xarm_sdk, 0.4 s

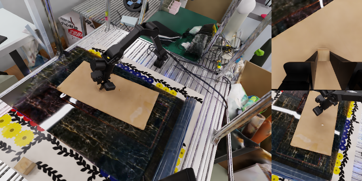R 447 -209 32, 34 -16 -93, -41 -91 1, 26. Camera 891 190 797, -57 -21 -79, -50 86 13
arm.set_servo_cartesian([446.7, -208.7, 31.6, 179.5, -22.3, -24.3])
arm.set_gripper_position(254)

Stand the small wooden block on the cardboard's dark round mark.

arm.set_servo_cartesian([446.7, -208.8, 30.5, 179.5, -22.3, -24.3])
arm.set_gripper_position(432)
